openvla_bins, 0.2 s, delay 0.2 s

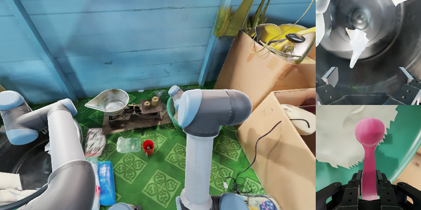R 307 69 1029, 72 56 40, 68 -69 -26, 19. L -632 131 738, -33 52 79, -94 -23 -24, 85. Camera 1008, 1 -66 -75

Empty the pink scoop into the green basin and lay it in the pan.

128 125 125 128 128 128 0 128 128 128 128 128 128 255
